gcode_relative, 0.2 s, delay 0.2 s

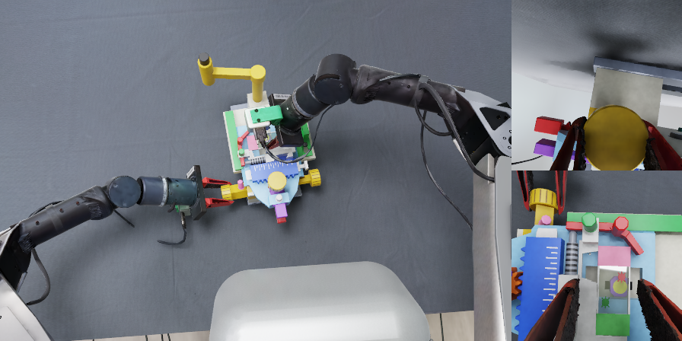R 477 -13 157, -7 48 -87, 99 10 -2, 39. L 385 87 66, -1 -87 -50, 99 8 -15, 38. Camera 169 47 1035, 26 -3 -97, -10 -99 0

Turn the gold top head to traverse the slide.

T1 G91 G1 X-20.8 Y-2.7 Z17.3 A-3.1 B-0.7 C1.0 S38.7
T2 G91 G1 X0.0 Y0.0 Z0.0 A0.0 B0.0 C0.0 S30.5
